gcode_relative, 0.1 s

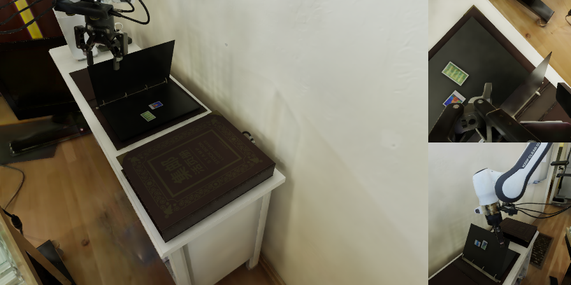R 477 161 184, -27 -5 -96, -54 83 11, 76. Camera 182 -589 570, 50 52 -69, 70 -72 -3

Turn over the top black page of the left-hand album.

G91 G1 X0.0 Y0.0 Z0.0 A0.0 B0.0 C0.0 S75.7
